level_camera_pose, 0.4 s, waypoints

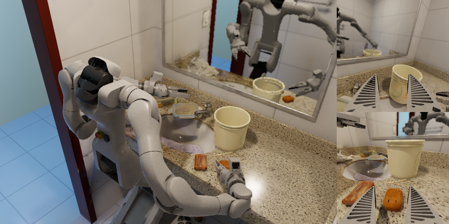R 284 1016 1044, 0 33 94, 100 0 0, 85. L 99 814 1372, 98 19 6, 10 -19 -98, 81. Camera 1087, 0 56 83, 100 0 0
R571754511500533594600500500085 L525703593598519506510481402081

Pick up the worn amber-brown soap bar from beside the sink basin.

R554756521499552585600509496086 L525703593598519506510481402082
